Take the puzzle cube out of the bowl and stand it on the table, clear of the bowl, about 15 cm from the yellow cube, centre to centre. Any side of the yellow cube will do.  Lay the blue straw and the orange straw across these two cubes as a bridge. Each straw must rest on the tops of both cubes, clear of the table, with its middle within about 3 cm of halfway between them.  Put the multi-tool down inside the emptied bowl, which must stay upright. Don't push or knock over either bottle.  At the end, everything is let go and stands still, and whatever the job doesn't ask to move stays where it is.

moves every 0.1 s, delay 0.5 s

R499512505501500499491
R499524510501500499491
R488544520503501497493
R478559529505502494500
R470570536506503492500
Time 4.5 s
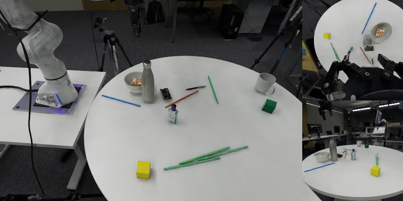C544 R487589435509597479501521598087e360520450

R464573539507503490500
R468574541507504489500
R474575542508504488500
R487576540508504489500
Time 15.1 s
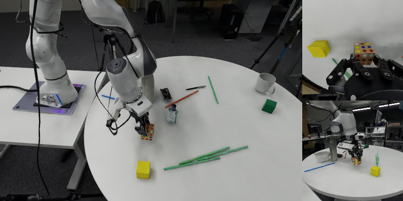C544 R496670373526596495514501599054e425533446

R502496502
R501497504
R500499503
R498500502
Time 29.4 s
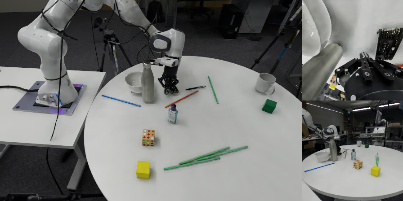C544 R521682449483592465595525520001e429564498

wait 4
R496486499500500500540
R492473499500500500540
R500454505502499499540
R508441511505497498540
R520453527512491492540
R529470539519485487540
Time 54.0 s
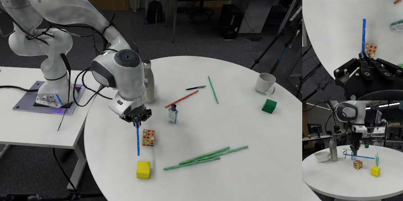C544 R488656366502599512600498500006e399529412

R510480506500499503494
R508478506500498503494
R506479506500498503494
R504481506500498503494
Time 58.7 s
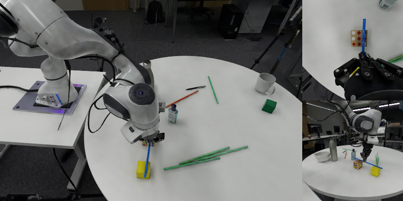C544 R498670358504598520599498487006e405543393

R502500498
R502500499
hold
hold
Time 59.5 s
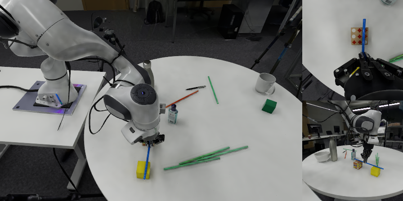C544 R498671357503598517599499486006e405544393

hold
hold
hold
hold
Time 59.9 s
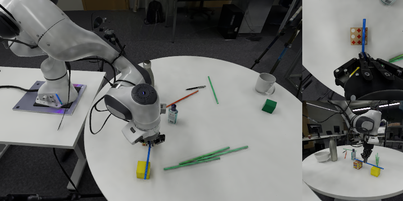C544 R498671357503598517599500486006e405544393

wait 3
R500499501500500500514
R500499501500500500509
R500499501500500500509
hold
hold
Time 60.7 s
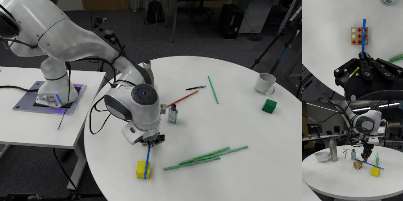C544 R498671357502598517599500486006e405544393

hold
hold
hold
hold
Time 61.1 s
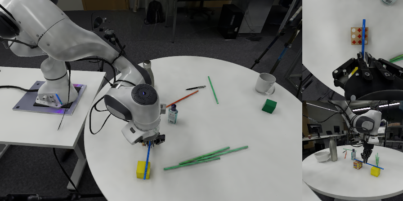C544 R498671357502598517599500486016e405544393

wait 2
R497491501
R494483501
R498467507500496499500
R503454514500493498500
R516452532499480497513
R525455547497470496513
R531467557497462496510
R532478560497459496500e504494510
R528488557496457497500e506500504
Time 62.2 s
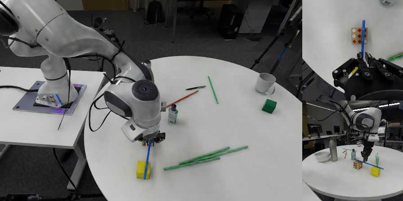C544 R498665357502599516599500488016e405541396

R526495553496456497500
R526500550497456497500
R527503549498455498500
R529506549499455498500
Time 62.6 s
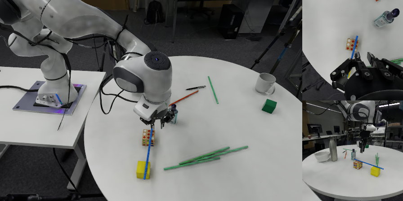C544 R507652370501599514599497515029e405537401

R531507548499455499500
R533508547500455499500
R535509547500455499500
R536512548501455500500e531532485
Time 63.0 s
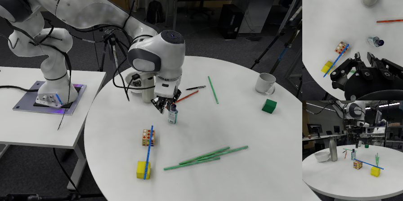C544 R515648387498600508584498554029e408536404

R537514548501455501500e535536486
R539517550502455501500
R541519551503456502500
R543523553503456503500
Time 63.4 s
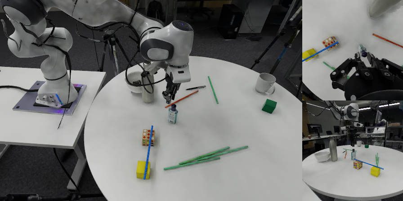C544 R523648404495600502548501588029e415539405

R544526555503456503500
R546532557503456504500
R547537558503457504500
R538540547503467503500
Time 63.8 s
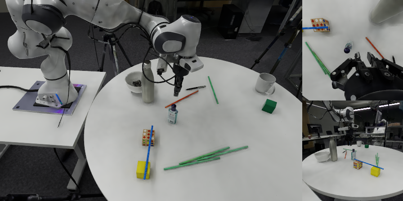C544 R532651419493600496506504600029e424546406

R529540537503475503500e535549514
R519530519503485502500e522536505
R514519506503491501500
R511509500503495499500
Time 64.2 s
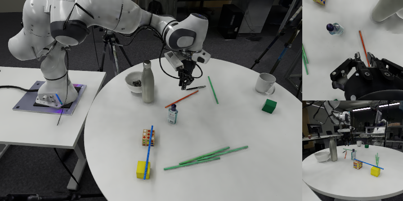C544 R541656434491599493468504595029e435555409

R509502499503496499500
R507500501503497499500
R506500502503497499500
R505502502502497499500
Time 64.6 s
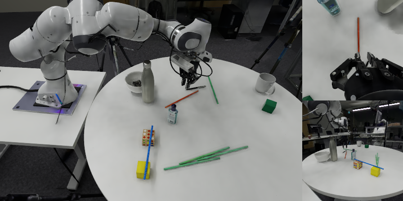C544 R547666446489599491447502585029e444566414

R503503502
R501503501
hold
hold
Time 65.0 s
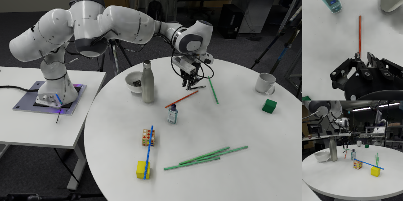C544 R548666445489599492446501584029e446568414

hold
hold
hold
hold
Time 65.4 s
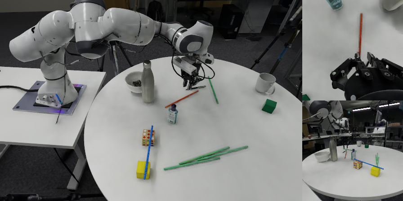C544 R549667445490599493444500583029e446569414

hold
R502509499
R504518498
R502529497
R500537496
R499538497
R498536498e503518493
R497529500e502515493
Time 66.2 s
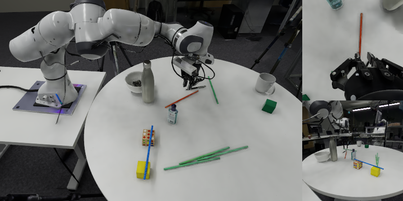C544 R549668445490599493444500583029e446571413

R497524501
R498517503501502498500
R498512503501503498500
R498509503501503498500
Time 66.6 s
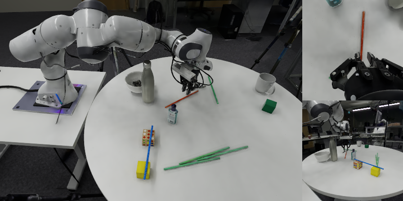C544 R548677443489599493443499582029e447574412

R498508503501503498500
R498508503501503498500
R498508503501503498500
R498508503500503498500
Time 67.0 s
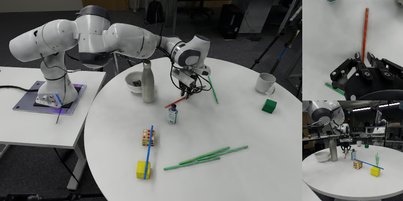C544 R548683443489599492442500581029e448578411

R498508502500503498500
R498507502500503498500
R498506502500503498500
R498506502500502498500
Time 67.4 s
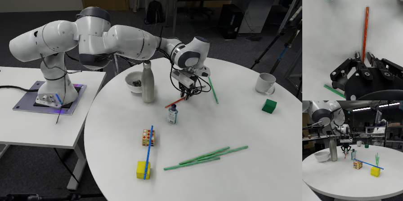C544 R547684443489599493442499582029e448579411

R498506502
R498506502500502498471
R498505502500502498471
R497506502500502499475
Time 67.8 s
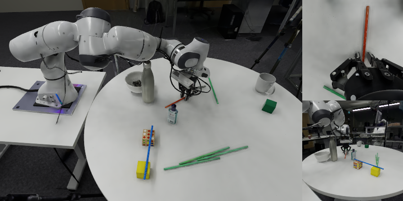C544 R547685443489599493442499582029e448579410

R495506503500502500484e499503496
R494506503500501500493
R494506503500501501494
R495506503501501501494
R495506503
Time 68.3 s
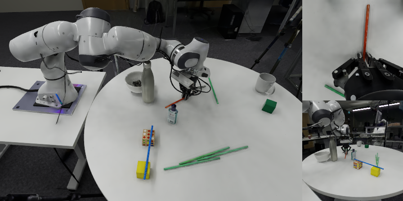C544 R548685443491599493443500582007e448579410

R496506503
R496506503
R496505503
R496505502
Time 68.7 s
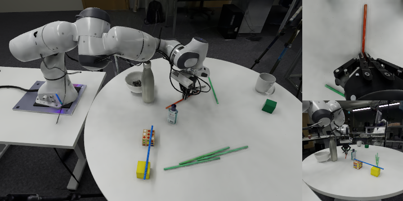C544 R548685443491599492444501583007e447579410

R497505502
R497505502
R497505502
R497505502
R497505502
R497505502
R497505502
R494492502
R491478502
R490454499501499501494
R490430494500498501494
R481418476498493501494
R471414463498488501494
R460427446498483502494
R453442435498480503494e446454466
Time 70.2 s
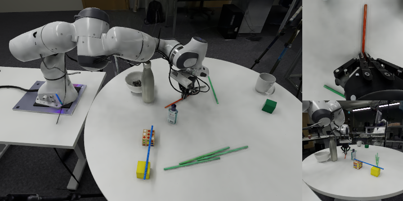C544 R547683445491599495444499583007e446577408

R447459428498478503494e443463464
R446471428499477503494
R445480428499476503494
R445485428498475502494
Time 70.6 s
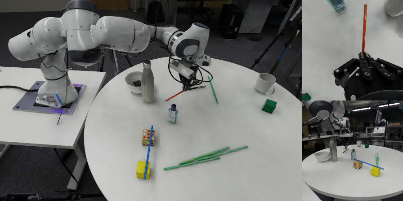C544 R544662437494600495438501579007e437568402

R446489429497474502494
R448492430497474501494
R450496431498474500494
R451499431498474500494
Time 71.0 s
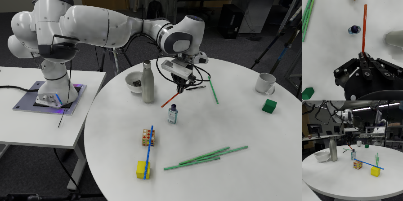C544 R531651414495600494424500565007e421559391

R452503430498475500494
R453505430498476500494
R456509433499478500494
R459511435500480501494
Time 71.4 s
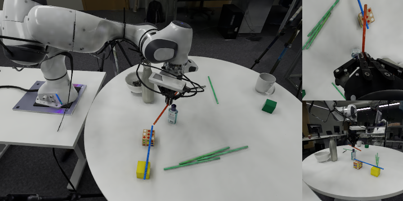C544 R516650392495600491411500546007e404556383

R467514450500485500494
R475517463501488500494
R486515481501492500494
R495511493501494500494
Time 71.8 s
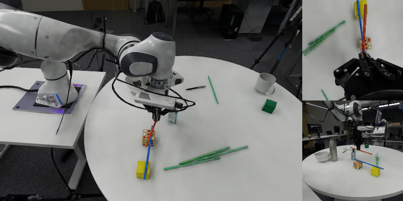C544 R501651369498599488404501527007e388555378

R501506499501495500494
R502503500501496500494
R502502498501497501494
R502502498501497501494
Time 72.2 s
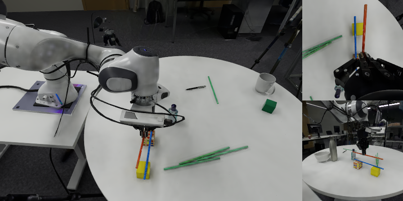C544 R492654355499599487401501517007e379556376

R502502497
R502502497
R502502498
R503501498
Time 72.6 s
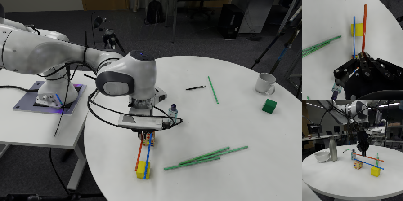C544 R491656355499599488401501514007e378558376

R503500500
R502500500
hold
hold
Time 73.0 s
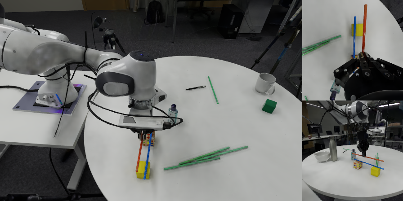C544 R491656354499599488401500512007e378558376

R499500502
R499499502
hold
hold
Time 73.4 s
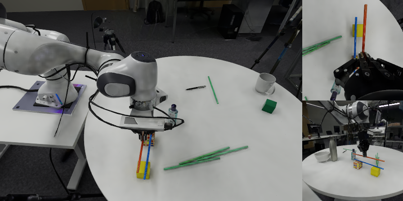C544 R492657354499599488401500512007e379558376

hold
hold
hold
hold
